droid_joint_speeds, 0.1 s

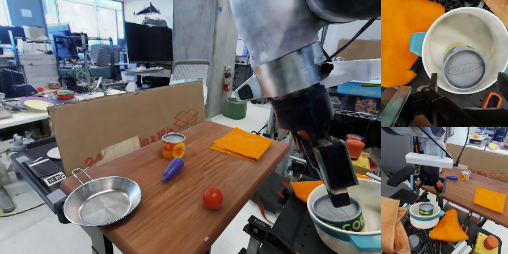R joints 3 4 12 -153 -5 130 -13, 272 66 105, -44 -17 -88, -51 86 10, 76. Camera 261 417 303, 60 -71 -36, -75 -66 5

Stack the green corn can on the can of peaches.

[0.02, 0.05, -0.02, -0.21, -0.15, 0.32, 0.32, 0.14]
